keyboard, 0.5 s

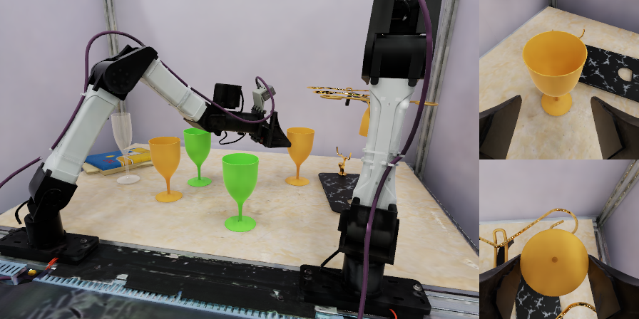R 410 85 943, 25 33 91, 96 2 -27, 75. L 121 252 921, 94 15 30, 30 -1 -95, 86. Camera 403, 0 33 94, 100 0 0

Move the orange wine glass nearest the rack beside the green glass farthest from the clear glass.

R> a11 r1 w28 x10 L> d27 f1 w12
